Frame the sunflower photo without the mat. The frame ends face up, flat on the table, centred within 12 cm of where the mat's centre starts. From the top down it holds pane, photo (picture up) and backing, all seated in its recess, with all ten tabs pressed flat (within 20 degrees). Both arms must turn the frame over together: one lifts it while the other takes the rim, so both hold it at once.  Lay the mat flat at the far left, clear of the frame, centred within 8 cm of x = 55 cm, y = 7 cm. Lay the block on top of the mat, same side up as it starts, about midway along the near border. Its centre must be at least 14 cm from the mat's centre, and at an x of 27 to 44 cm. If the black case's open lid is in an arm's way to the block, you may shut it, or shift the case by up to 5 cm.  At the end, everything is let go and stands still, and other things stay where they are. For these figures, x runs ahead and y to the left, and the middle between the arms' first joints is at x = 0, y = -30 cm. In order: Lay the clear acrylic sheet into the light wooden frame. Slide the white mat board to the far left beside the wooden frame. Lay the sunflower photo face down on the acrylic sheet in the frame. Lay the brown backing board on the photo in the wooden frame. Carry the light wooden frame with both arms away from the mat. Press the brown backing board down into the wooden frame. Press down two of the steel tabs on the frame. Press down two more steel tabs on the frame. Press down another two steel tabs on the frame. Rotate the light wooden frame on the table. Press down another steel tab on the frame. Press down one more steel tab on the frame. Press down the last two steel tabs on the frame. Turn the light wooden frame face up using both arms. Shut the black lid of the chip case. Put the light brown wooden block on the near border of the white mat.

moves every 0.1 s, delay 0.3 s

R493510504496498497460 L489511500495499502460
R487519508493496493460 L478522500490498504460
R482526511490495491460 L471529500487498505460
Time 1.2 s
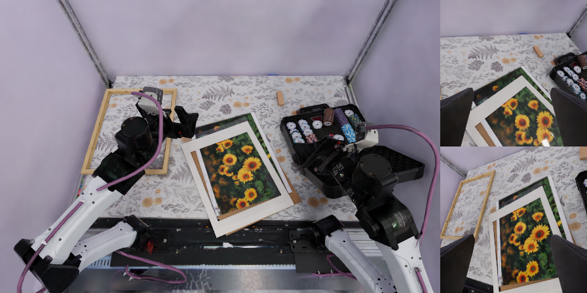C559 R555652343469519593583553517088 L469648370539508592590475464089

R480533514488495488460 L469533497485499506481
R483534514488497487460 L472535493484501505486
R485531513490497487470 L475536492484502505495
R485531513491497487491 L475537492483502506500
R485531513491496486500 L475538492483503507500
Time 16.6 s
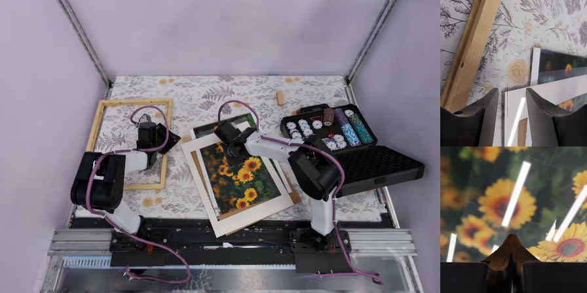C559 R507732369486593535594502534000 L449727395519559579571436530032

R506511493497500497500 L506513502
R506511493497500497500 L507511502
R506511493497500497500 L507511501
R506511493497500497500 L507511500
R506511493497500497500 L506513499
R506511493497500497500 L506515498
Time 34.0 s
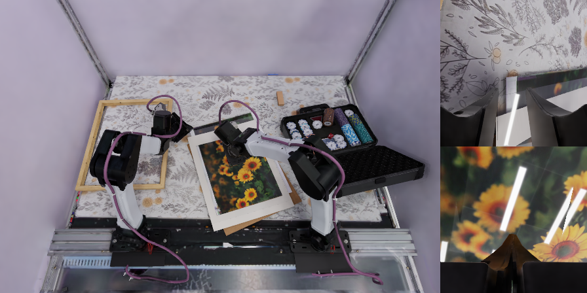C559 R508732370488592538595499532000 L460731410526557578572435524032

R503511487493498498500 L505491500
R503511488494498498500 L507488502
R503511487494498498500 L509486502
R503511487494499498500 L511483503
R503511487494498498500 L512480505
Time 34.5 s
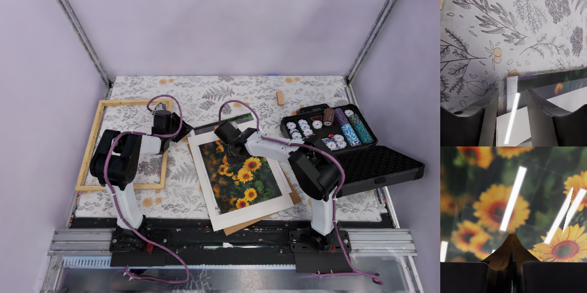C559 R508732370488592538595499532000 L460731410526558577573436524032

R503511487494498498500 L511480505
R503511487494498498500 L511480504
R503511487494498498500 L510480505503501499500
R503511487494499498500 L510480505504501499500
R503511487494499498500 L510480504503501499500
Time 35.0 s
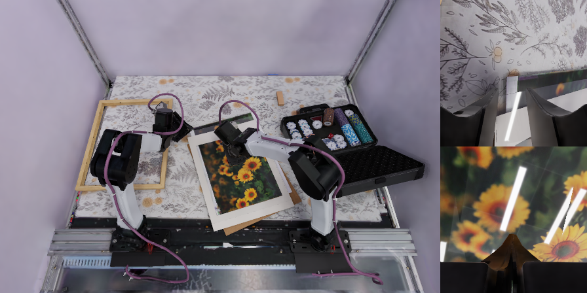C559 R508732370488592538595499532000 L460731410524561575574438527032

R503511487494498498500 L510480505504501499500
R503511487494498498500 L509481505504502499500
R503511487493498498500 L508483504503502498500
R503511487493498498500 L506489503502501498500
R503511487493498499500 L504494502
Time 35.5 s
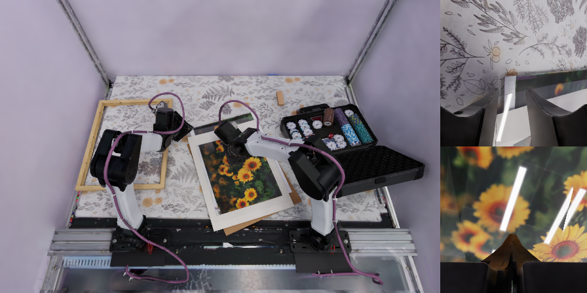C559 R508732370488592538595499532000 L461729410523561576574438527032

R503511487493498499500 L503498501
R503511487493498498500 L503499501
R502511487493498498500 L503499501
R502511487493498498500 L503499501
R503511487493498499500 L502499501
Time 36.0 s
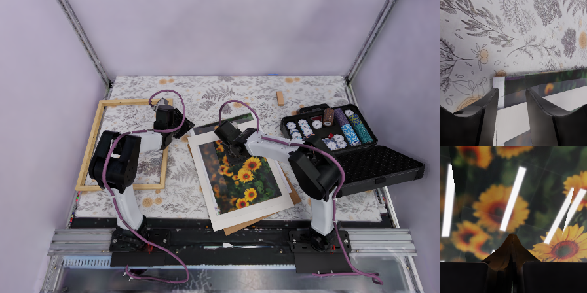C559 R508732370488592538595499532000 L462727411524560576574438525032

R502511487493498499500 L502499500
R502511487493498499500
R502511487493498499500
R502511487493498499500
R502511487493498498500
R502511487493498498500 L505499493
R502511487493498499500 L509498485
R502511487493498499500 L512498478
R502511487493498499500 L510500471
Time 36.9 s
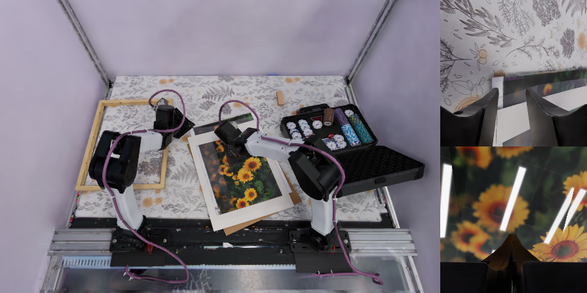C559 R508732370488592538595499532000 L462726411524559577573437525032

R502511487493498499500 L509505462
R502511487494498499500 L509510455497498502500
R502511487494498499500 L505512460496498503500
R502511487493498499500 L503509461497497503500
R502511487493498499500 L501507462498495503500
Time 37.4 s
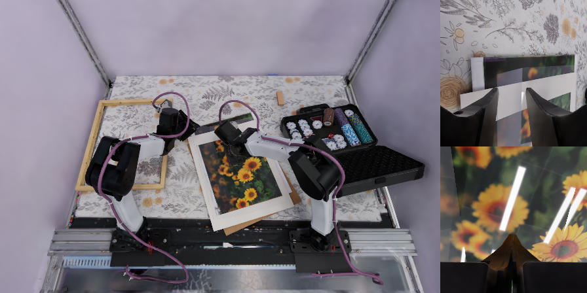C559 R508732370488592538595499532000 L470722402529557577573435521032

R502511487494498499500 L499510464498495503500
R502511487493498499500 L501510461498495504500
R502511487494498499500 L500510462498495504500
R502511487494498499500 L497512466497495504500
R502511487494498499500 L498511463497495504500
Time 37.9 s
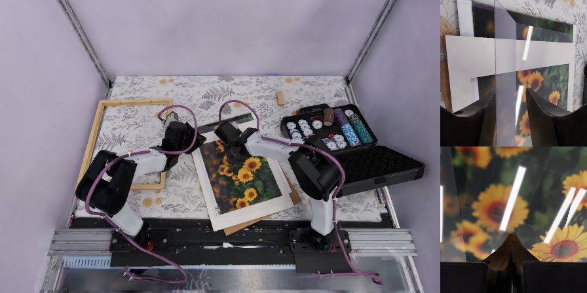C559 R508732370488592538595499532000 L476721389531556577572434519032

R502511487493498499500 L496512465497494504500
R502511487494498499500 L495515464496494505500
R502511487494498499500 L494515467496494506500
R502511487494498499500 L492514474496494506500
R502511487494498499500 L490515479497494506500
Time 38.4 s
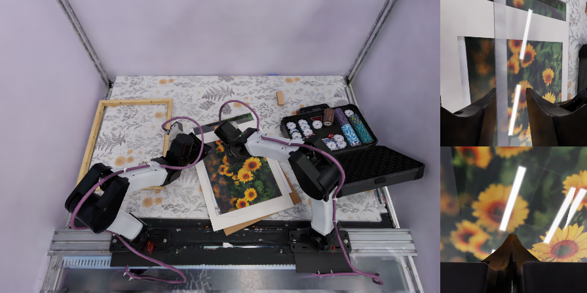C559 R508732370488592538595499532000 L482719376532555577572433518032

R502511488494498499500 L488515485497494505500
R502511488494498499500 L487515487497495505500
R502511488494498499500 L488515488497495505500
R502511488494498499500 L489514487497496506500
R502511488494498499500 L489514487497496506500
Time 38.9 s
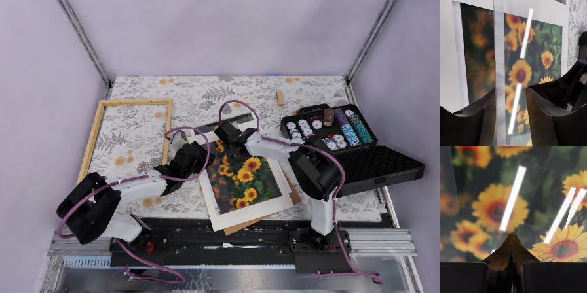C559 R508732370488592538595499532000 L484719369530555578572433519032

R502511487494498499500 L489513488498496505500
R502511488494498499500 L490513487498496505500
R502511489494499498500 L489514489498497505500
R502511490495499498500 L489514491497497505500
R502511491495499498500 L488514494497498505500
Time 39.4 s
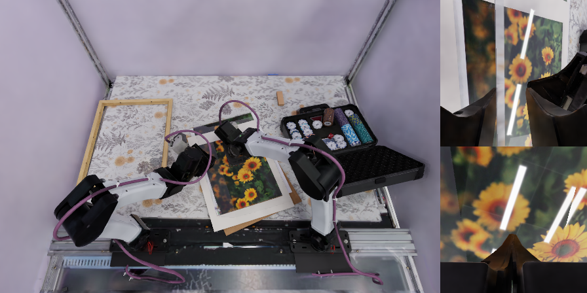C559 R508732370488592537594500533000 L485718366529555578572433520032

R502511491496499498500 L488514495497498505500
R502511492496499498500 L488514495498498505500
R502511492496499498500 L489513495498498505500
R502511492496499498500 L490512496498498505500
R502511492496499498500 L492509498499498504500
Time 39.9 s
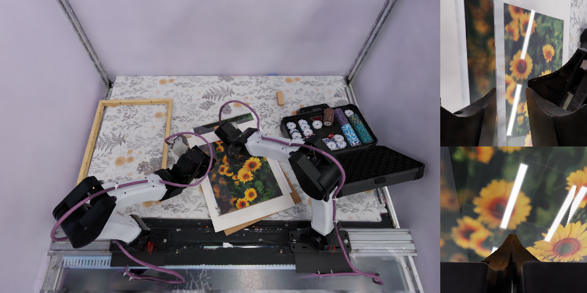C559 R508732369487592536594500533000 L485719364528556578572434522032

R502511492496499498500 L494506500499498503500
R502511492496499498500 L495505500
R502511492496499498500 L497503501
R502511492496499498500 L498502501
R502511492496499498500 L498501501
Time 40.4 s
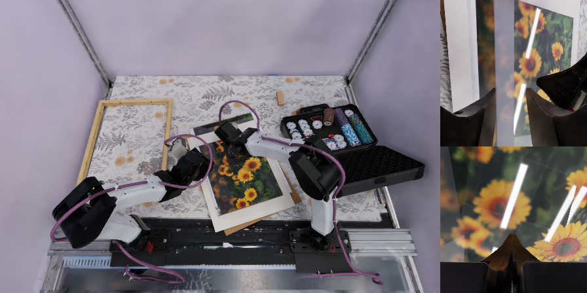C559 R508732369487592536594500533000 L483721363527558577574436523032

R502511492496499498500 L498501501
R502511492496499498500 L499501502
R502511492496499498500 L499500502
R502511492496499498500
R502511492496499498500
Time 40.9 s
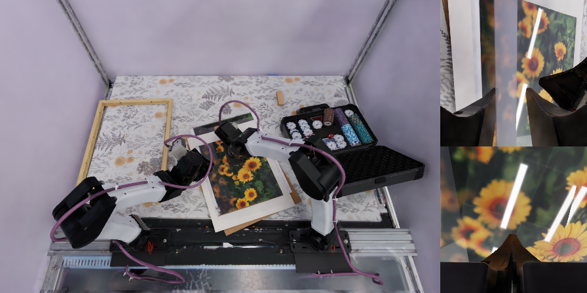C559 R508732369487592536594500533000 L483722363526559576574437524032

R502511492496499498500
R502511492496499498500
R502511492496499498500
R502511492496499498500
R502511492496499498500
R502511492496499498500
R502511492496499498500 L501499501
R502511492496499498500 L501498501
R502511492496499498500 L501498501
R505498491496499498500 L499500498501499499484
R507486489496499498500 L497501495501498499484
R514474485496499498500 L496502495501498499472
R520462482496499499500 L495503494501499499482
R526455479498493500500 L495501495501499499490
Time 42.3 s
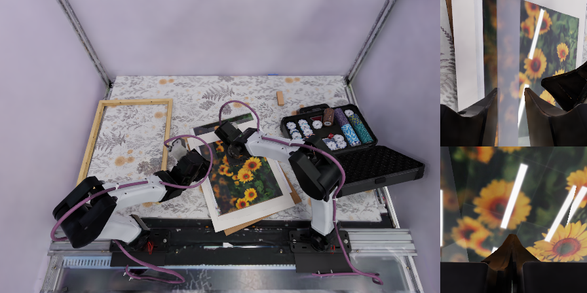C559 R508732369488592536594500533000 L482722363524559577574438525018

R528449480501487503500 L487513491498500504500
R527452483503484503500 L484520489496500507500
R529456484504483504500 L484521488495500508500
R530461483504481503500 L484520489495501508497
R533463480504480503500 L484520489495501508497
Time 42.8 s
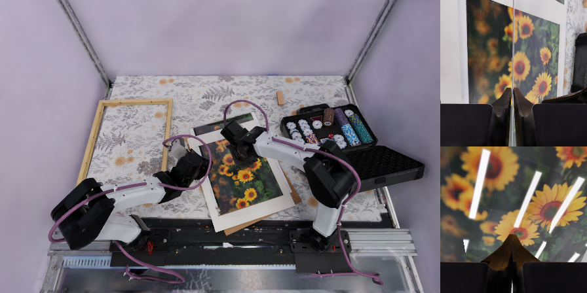C559 R517722360487594530592500539000 L485718364528553580568431522003

R525467486504483503500 L484520489495501508497
R524467486505483503500 L484521489495501509497
R525468484504482503500 L486520490495501508497
R531468479504481502500 L489517491496501508497
R525470483504484503500 L490515493496501507497
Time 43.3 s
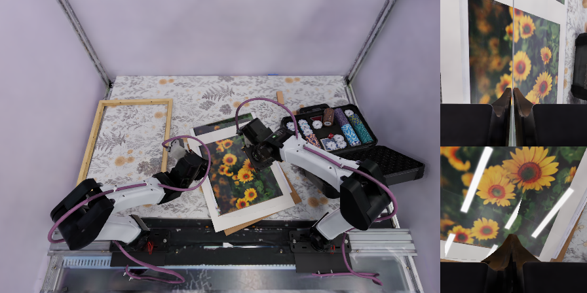C559 R528712354480593530584501554000 L484719364528553580569431523003

R531464478505480503500 L494488495495501511497
R539461472504476503500 L498461497494500514497
R533468476503479502500 L503445499494500514497
R520477482503484502500 L504443500495499513497
R504488489501488501500 L501454497495499513497
